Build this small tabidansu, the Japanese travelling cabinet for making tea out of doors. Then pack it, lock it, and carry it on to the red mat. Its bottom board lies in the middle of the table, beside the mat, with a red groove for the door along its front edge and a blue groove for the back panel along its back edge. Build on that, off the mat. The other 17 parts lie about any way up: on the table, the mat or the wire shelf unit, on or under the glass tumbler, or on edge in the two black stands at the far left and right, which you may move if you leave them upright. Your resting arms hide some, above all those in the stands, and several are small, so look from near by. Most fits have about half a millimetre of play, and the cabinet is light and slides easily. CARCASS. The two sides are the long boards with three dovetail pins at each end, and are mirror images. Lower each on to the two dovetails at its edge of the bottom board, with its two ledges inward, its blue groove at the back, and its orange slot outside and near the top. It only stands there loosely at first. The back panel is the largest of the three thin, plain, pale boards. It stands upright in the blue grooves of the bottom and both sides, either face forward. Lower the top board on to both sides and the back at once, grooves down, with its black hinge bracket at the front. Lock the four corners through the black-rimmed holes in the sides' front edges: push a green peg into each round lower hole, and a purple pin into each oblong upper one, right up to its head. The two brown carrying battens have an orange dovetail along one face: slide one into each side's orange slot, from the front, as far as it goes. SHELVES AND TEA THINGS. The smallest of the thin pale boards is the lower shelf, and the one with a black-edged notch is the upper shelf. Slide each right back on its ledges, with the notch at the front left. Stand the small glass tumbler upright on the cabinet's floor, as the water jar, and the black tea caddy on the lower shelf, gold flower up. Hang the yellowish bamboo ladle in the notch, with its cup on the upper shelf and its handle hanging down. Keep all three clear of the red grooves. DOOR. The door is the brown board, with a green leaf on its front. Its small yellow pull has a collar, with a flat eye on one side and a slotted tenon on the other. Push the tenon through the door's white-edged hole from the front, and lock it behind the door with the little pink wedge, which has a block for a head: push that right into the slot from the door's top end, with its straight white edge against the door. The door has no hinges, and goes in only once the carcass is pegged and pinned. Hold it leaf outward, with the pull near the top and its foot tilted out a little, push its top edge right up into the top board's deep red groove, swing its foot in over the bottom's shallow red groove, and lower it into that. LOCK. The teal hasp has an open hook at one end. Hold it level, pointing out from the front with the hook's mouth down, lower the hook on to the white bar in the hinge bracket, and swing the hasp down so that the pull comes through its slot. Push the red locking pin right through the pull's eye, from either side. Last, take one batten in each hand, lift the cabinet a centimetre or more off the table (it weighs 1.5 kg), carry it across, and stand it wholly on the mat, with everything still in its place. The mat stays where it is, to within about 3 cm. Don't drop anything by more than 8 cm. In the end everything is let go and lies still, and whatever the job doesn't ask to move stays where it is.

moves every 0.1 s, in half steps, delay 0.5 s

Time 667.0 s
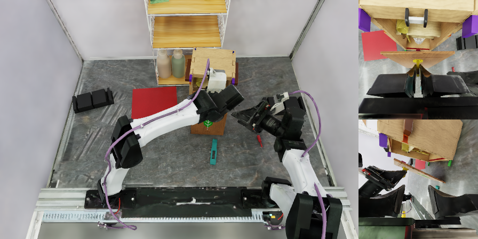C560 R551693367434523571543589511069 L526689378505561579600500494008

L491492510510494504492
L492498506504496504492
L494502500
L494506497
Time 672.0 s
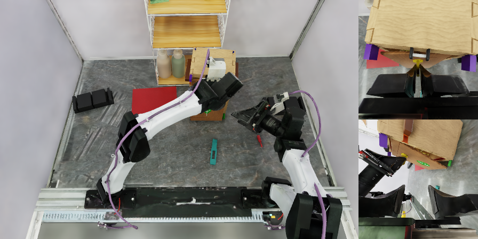C560 R551693367434523571543589511069 L526687391500555584600501500008

L503498503
L506498503
L506498503
L506498503501502499492
L507496504
L507496504500504497492
L507496507
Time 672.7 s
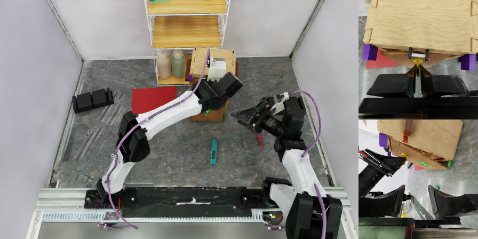C560 R551693367434523571543589511069 L526687391500555584600501499008

L507496507501504496492
L507494507501504496492
L507494507503504497492
L506496505503506497492
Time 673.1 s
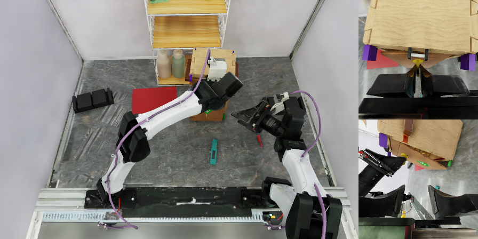C560 R551693367434523571543589511069 L526687391501555583600502498008

L503496506503506497492
L503498503501506496492
L503490500501506496492
L501486496501506496492
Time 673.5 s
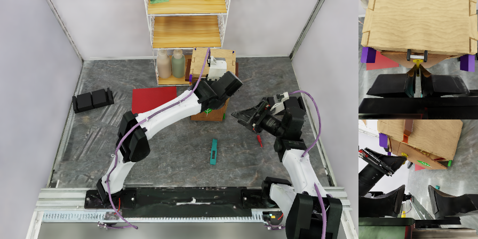C560 R551693367434523571543589511069 L526687392503555583600501496008

L500486497501506496492
L500488497501506496492
L501488499500506497492
L501488499
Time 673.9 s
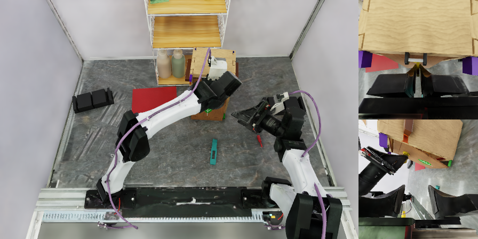C560 R551693367434523571543589511069 L527688393504555583600502494008

L501486499
L500486500500506497492
L500486500500506497492
L500486500501506496492
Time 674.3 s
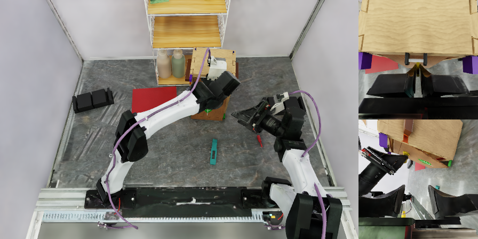C560 R551693367434523571543589511069 L527688393506555583600502492008

L500486500501504496492
L501486499
L500486500
L501486499
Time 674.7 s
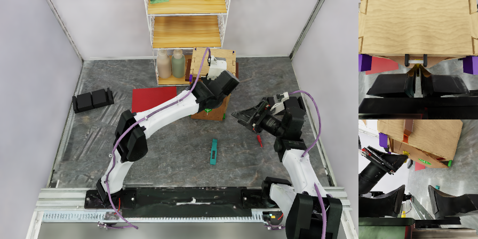C560 R551693367434523571543589511069 L527688393507555583599502490008

L501486499
L500488500
L500490500
L500494500
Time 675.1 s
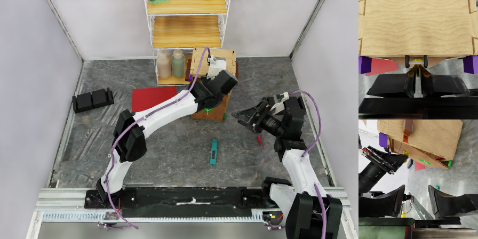C560 R551693367434523571543589511069 L527688394509556583599502488008

hold
hold
hold
hold
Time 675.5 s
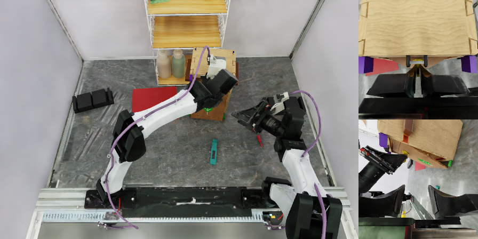C560 R551693367434523571543589511069 L527687393510555583599500488008

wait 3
L500502500
hold
L500500500
hold
L500498500
hold
L500496500
L500496500
L500496500
L500494500
L500494500
L500492500
L500492500
L499494499
hold
L500498497
hold
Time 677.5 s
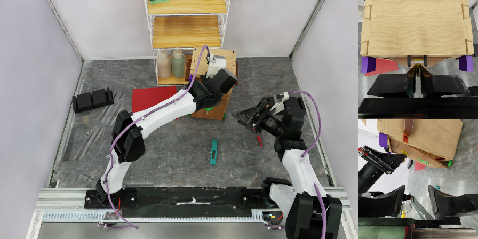C560 R551693367434523571543589511069 L527686393510555583599500488008

hold
L497500500
hold
hold
L499504499
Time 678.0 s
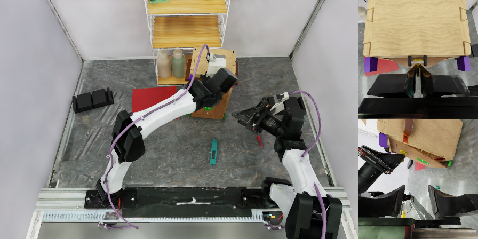C560 R551693367434523571543589511069 L527685393511555583599499488008

L499504499500498500492
L499502499
hold
L497500500
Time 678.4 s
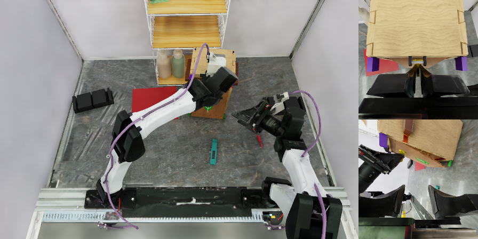C560 R551693367434523571543589511069 L527684393511555583599499488008

L497498503503498500492
L497496503
L497496503
L497494503
L497494503
L497494503
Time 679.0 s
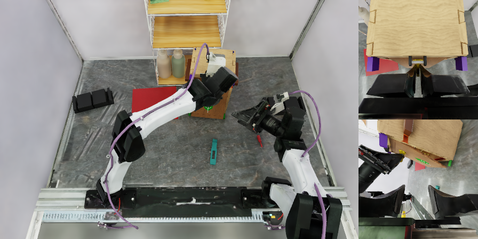C560 R551693367434523571543589511069 L526684393510555583599499488008

L497494503
L497494503
L497494503
L497494503
L500494503
L500496503
L501496501
L501496501
L501496501
L500496503
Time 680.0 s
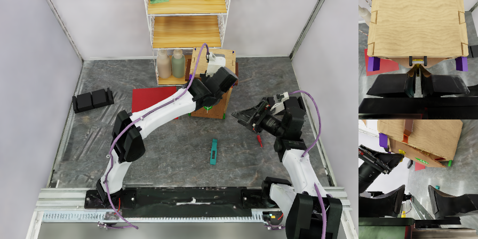C560 R551693367434523571543589511069 L526684394510554584599500489008

L500496503
L501496501
L501496501
L501496501
L501494501504500498492
L501494501
L501494501
L500494500507500498492
L499494499507500498492
L499492499507500498492
L499492499506500500492
L499492501506500500492
L499496499506502500492
hold
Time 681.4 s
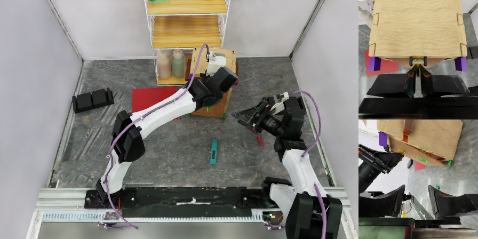C560 R551693367434523571543589511069 L526684394510552585599499489008

L499496499506502497492
L500496500506500500492
hold
L500498500506500500492
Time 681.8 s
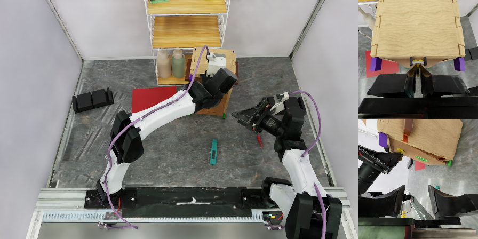C560 R551693367434523571543589511069 L526683394510549586599500489008

hold
hold
hold
hold
